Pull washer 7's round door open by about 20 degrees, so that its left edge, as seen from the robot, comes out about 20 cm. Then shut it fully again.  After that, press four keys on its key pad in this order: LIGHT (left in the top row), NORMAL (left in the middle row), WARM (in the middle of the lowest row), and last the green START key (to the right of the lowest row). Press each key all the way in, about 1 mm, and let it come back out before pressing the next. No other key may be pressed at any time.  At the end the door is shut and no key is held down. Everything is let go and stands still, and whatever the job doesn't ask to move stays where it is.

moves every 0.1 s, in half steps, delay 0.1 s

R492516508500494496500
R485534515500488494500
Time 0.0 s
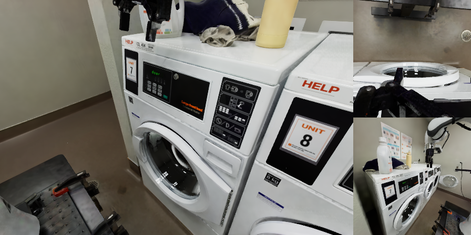C535 R477518357474596492427486566082e399450291

R471566530497476488500
R460592538495464482500
R450612543495456476500
R444620543495452472500
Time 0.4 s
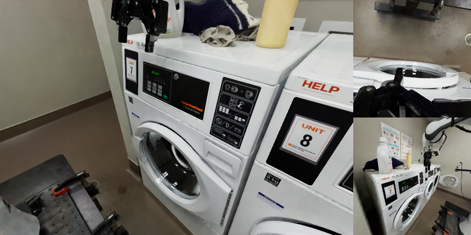C535 R473527363479597488419490558082e399450291

R442622539497450472500
R442620537497450472500
R444618535499450472500
R446616537499450472500
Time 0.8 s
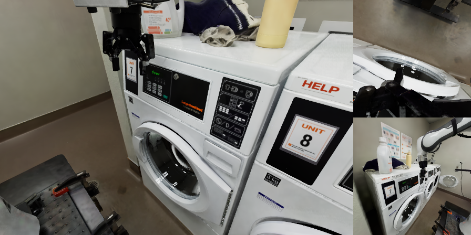C535 R465547372494598482407501538082e397450292

R448616539499450472500
R450616543497450472500
R452620549497450472500
R455622554497452474500
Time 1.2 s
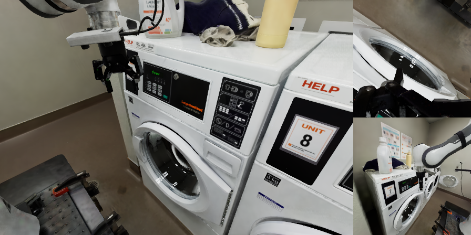C535 R456564379512598481402514512082e396450295

R455624558497454474500
R457624562497454474500
R457626568497454476500
R458628572497456478500
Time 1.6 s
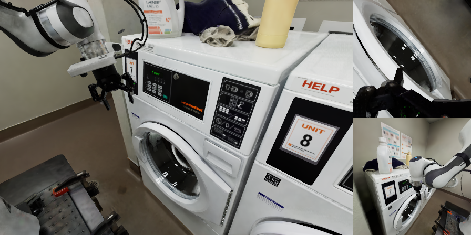C535 R449582387530594484405528487082e400451306

R458628576497456478500
R460628582497456478500
R463628594497456478500
R465630600499456480500
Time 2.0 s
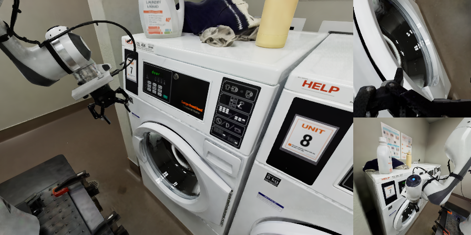C535 R443600396545589491416539463082e408456322

R469632606499456480500
R475634605497458478500
R481634607497458476500
R486634609497458474500
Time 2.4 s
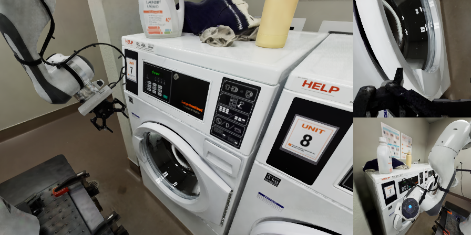C535 R437619408554584501431545443082e413468341

R487624605499460476500
R489616599499462476500
R492596585501468480500
R496580574501474482500
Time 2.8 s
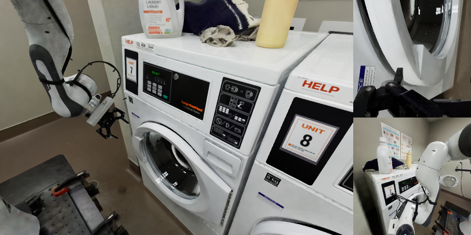C535 R434637421561578512450549429082e413483357

R501556560503480486500
R504538548503486488500
R506518534504492492500
R507506524504496494500
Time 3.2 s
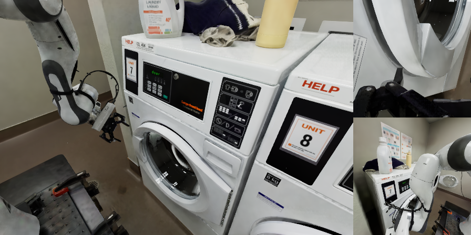C535 R432646427564575517461551423082e411493364

R507498518504498494500
R509494514504498494500
R507494512504498494500
R507494510504498496500
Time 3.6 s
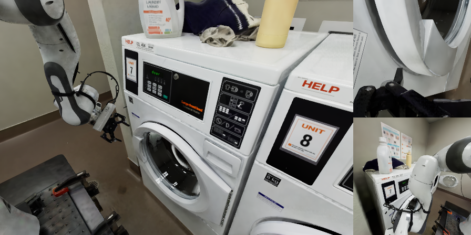C535 R432647429564575518461551423082e411495365

R504496508
R502498504
hold
hold
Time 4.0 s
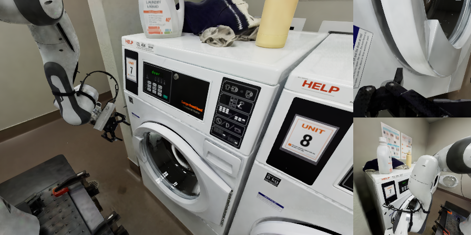C535 R433646430565573519463553424082e410495365

hold
hold
hold
R512504501
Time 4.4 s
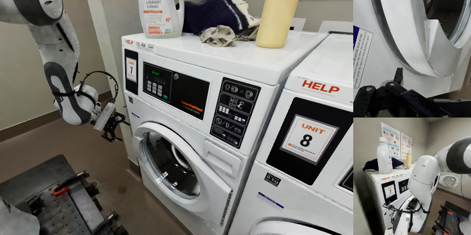C535 R433646430565573519463553424082e410495365

R522510505
R537516510
R545522514
R543524514
R537526514
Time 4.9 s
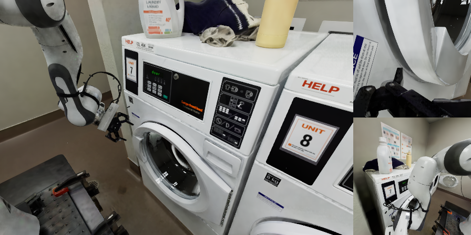C535 R439647431567571520464555424082e411497366

R529524513498498506500
R523520513498498506500
R517516511498498506500
R512514509498498508500
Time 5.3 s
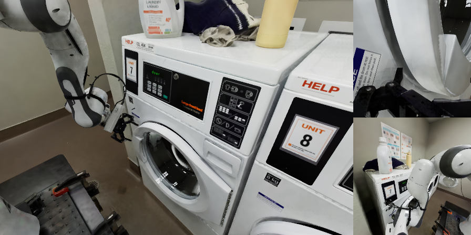C535 R444650433568571520464555425082e413499367

R510514507496498508500
R510512503496498506500
R512512501496498506500
R514512501496498506500
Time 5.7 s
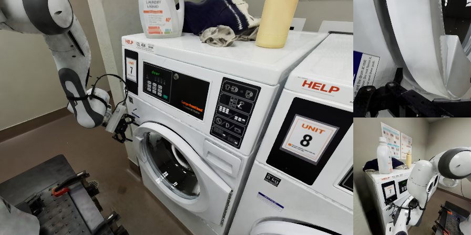C535 R445651433567571520464555425082e413500367

R516514499498498506500
R518514497498498506500
R518514495498498506500
R518512493
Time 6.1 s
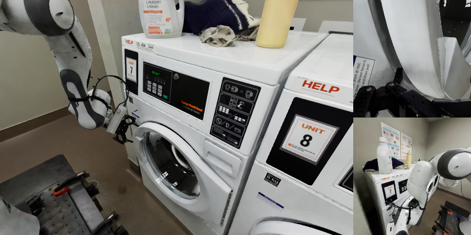C535 R446652432567571520464555424082e414501367

R518514491
R517514487
R517514485
R515514481498498506500
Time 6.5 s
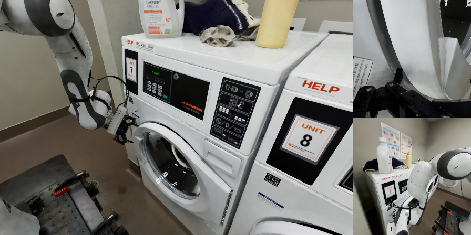C535 R446652432567571521465555424082e414501367

R511514477496498506500
R505512472494500508500
R496510464493502510500
R488508457491502512500
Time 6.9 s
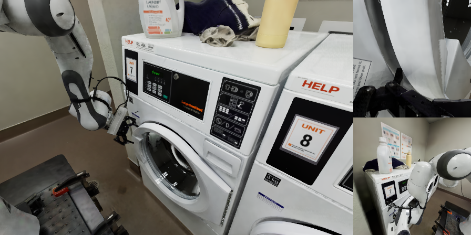C535 R446653432567571522466555423082e414501367

R475502447485500517495
R465496438481500519495
R456488426475500521488
R450482418471502526492
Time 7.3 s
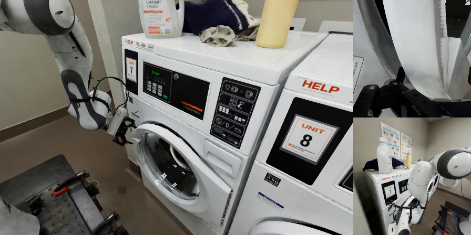C535 R444653430564574521466551421076e414500367

R443476411467502528485
R439472405465502528492
R437470401465500528486
R437470395465496526493
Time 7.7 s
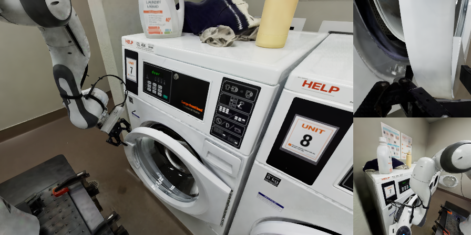C535 R436652421557582510461537416060e416495364

R439470395467494524490
R443472397471494522495
R456474418479496517500
R462476426487494515500
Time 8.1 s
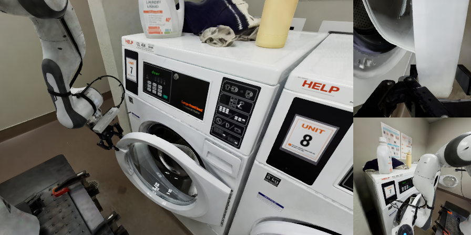C535 R429651409550587500461522411051e417490361

R469478438491492510500
R471478443495490510500
R476478455496492508500
R480478461498492506500
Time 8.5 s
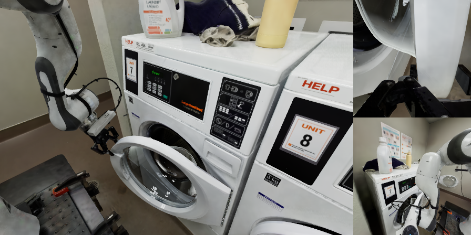C535 R425651402548588497463517409051e416488360

R482478467498494506500
R480478469500494506500
R480478471500494506500
R483478475502496506500
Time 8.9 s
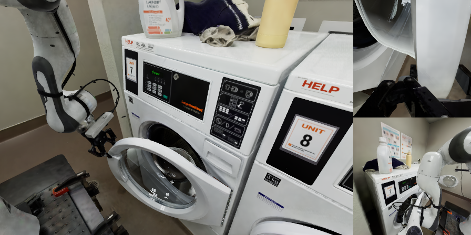C535 R424650398547588498466516407051e416487359

R483478475502496504500
R483478475
R483480477
R485480483
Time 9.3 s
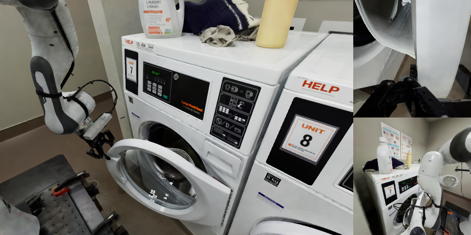C535 R423650396547588499468516407051e416486359

R487480487
R490480491
R490480491
R490480491
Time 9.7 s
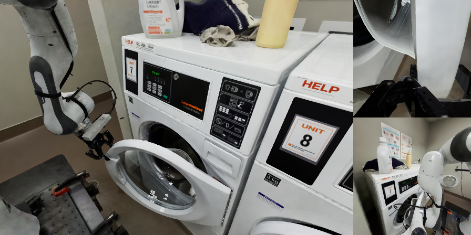C535 R422650395547588499468516407051e416485358

R492480492
R494484494
R496490496
hold
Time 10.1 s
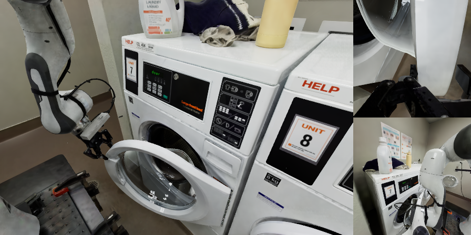C535 R421648394546589500468517407051e415483357

hold
R500506500
R502506500
R502506500
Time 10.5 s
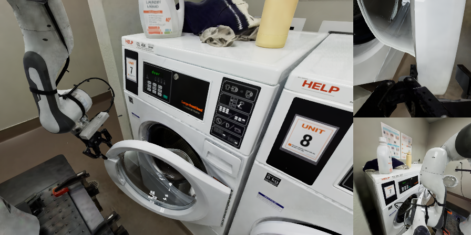C535 R421647394546589500468517407051e415482356

R500506500
R500506502
R500506502
R498506502
R498506502
R501506510
R503506516498502502500
R509504528498504502500
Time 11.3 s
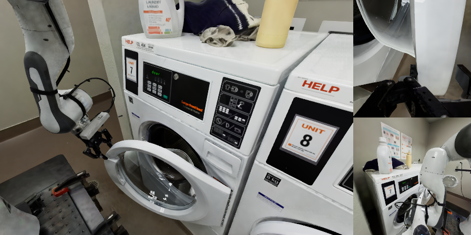C535 R421647394546589500468517407051e416482356

R514504539498508500500
R523504553498510500500
R529504567498512500500
R538504582498516500500
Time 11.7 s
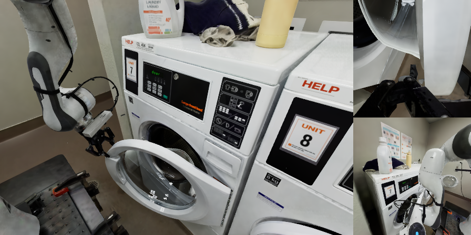C535 R423647398545589498463516408051e417484357

R547504592498518498500
R536504574498512498500
R540504574498512498500
R542506574496514498500
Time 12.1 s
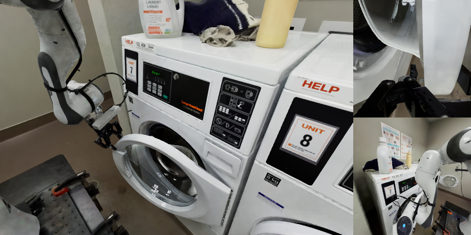C535 R429647409544590495456517412051e420487358

R533506556494512498500
R535508556494512498500
R537508556496512498500
R535506552496512498500
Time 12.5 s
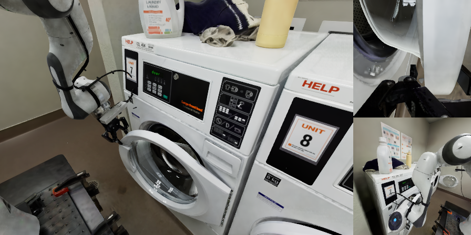C535 R434647417544589492450517415051e422491360

R533506550496510498500
R526506539496508498500
R518506529494506500500
R499500518496502498500
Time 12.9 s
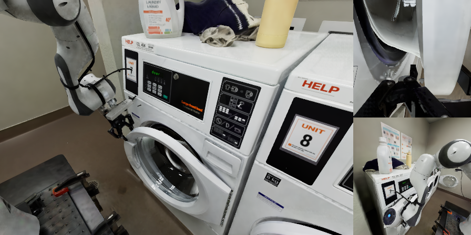C535 R439647424544589490446518418051e423494361

R485494513
R471486514502496494500
R463478516505494490500
R455452512511492483500
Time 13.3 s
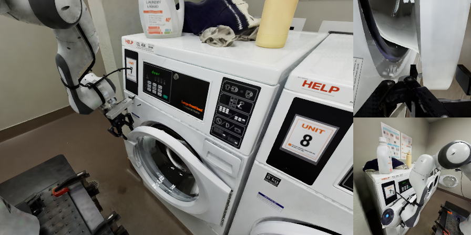C535 R437647426543590491446518418051e423494362

R448428505519488479500
R455444474523486475474
R467470446525486473474
R493510432523488475460
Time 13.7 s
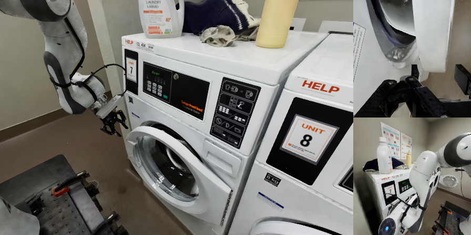C535 R429643427550587501452529417043e417491362

R511540433521488479461
R516532455515492487470
R523538479512494491478
R528542499512494491487
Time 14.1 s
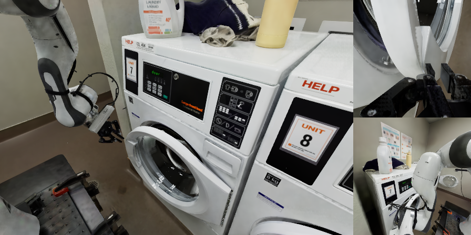C535 R429648418558581511460540418008e412491363

R531534518510496493500
R530526533508498496500
R529514549506502496500
R529506557506504496500
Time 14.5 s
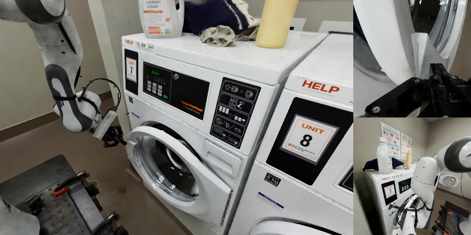C535 R432653416559579514461543419000e412494365

R531504554504506498500
R533502554502508498500
R535504548500508498500
R532504544498508498500
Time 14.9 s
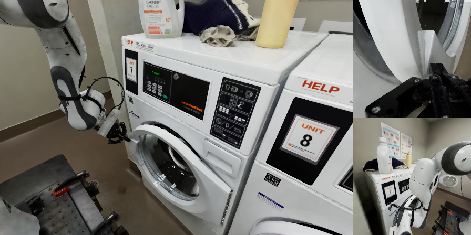C535 R436653424560579514458546422000e413497366

R526504533496504498500
R524504529496504498500
R521504525
R517504519
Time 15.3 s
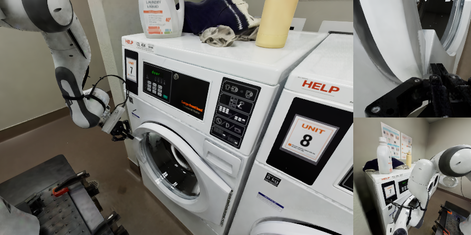C535 R439653428560579512456546423000e414499366

R517504519498504498500
R517502519
R517502519
R517502521
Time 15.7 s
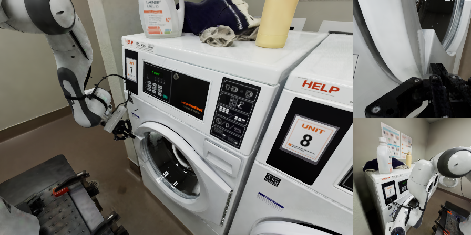C535 R441653430560579512454546424000e415500367

R517502519
R517502517
R513502513
R513500513
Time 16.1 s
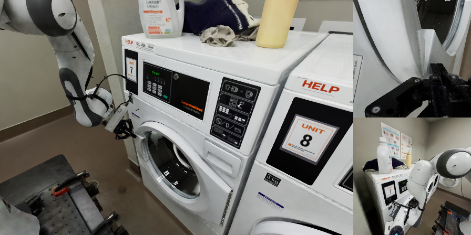C535 R442654431560579511454546424000e416501367

R513500513
R513498513
R513498513
R513498513
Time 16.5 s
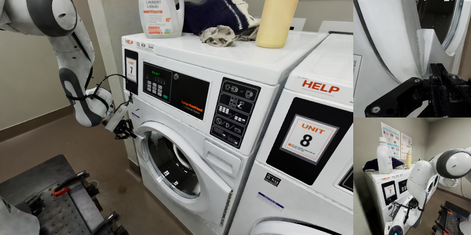C535 R442654431560579510454545424000e416501367

R513498513
R513498513
R513496513
R513496513
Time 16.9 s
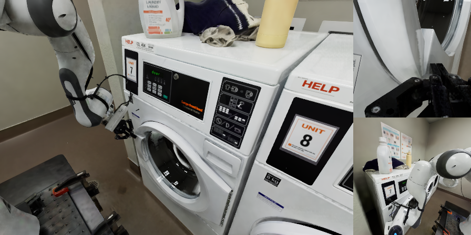C535 R442654431560579510454545423000e416501367

R513496513
R513496513
R513496513
R500484502
R487474489502498494500
R480438471508498494500
R473404451514498491500
R489364444522500493500
R511336441526502495500
R515364449522502497500
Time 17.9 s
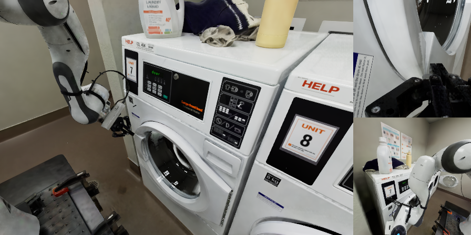C535 R441645429561578514455549426000e414494364

R521362449522504501500
R525362447524504505500
R531350446528506505500
R535338446530506506500
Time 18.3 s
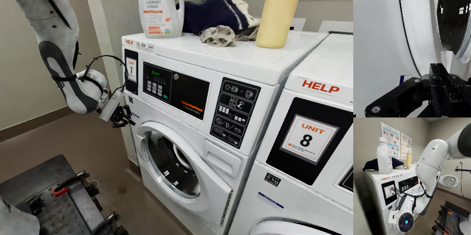C535 R446627427562575521454558433000e413479353

R535332444530506506500
R531332442530504506500
R529334440530504504500
R529338440532506504500
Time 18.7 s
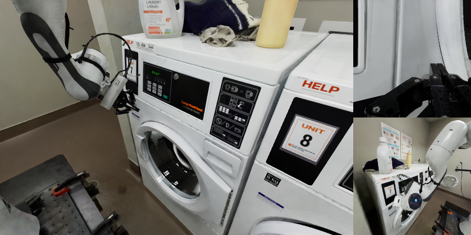C535 R455604425561573530450565443000e413465338

R523350443530506504500
R519362445528504505500
R511386449522504505500
R508406454520502505500
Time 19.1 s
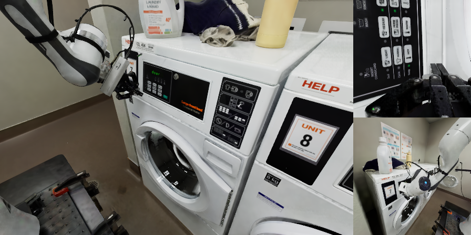C535 R462582422561569538448572454000e409456321

R498434458514502503500
R492454462510500503500
R486476469506500502500
R484490471
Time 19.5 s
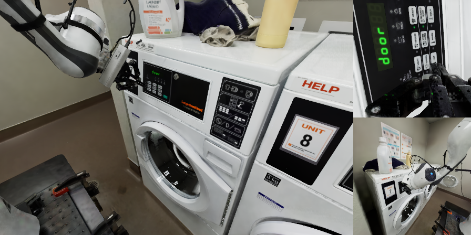C535 R465571420561567542446574460000e407453312

R483498473
R483500475
R485500477
R485500477
